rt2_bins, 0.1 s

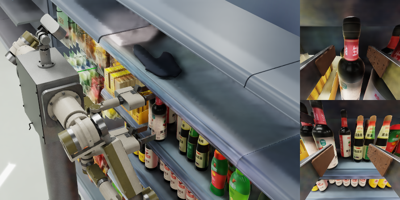R 382 -130 142, 100 1 1, 1 -100 0, 68. L 510 62 221, 100 2 0, 2 -100 0, 66. Camera -428 -1586 1343, 42 74 -53, 87 -49 0

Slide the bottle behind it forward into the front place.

0 128 128 128 128 128 128 52 125 128 128 128 128 128 52
